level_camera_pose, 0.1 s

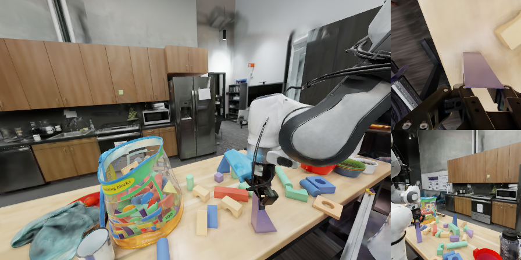R 186 359 347, 0 100 -1, -4 1 100, 29. Camera 475, -2 27 96, 100 7 0
R547590337500600499496501600029

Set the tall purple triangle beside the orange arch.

R547590337500600500497500600000
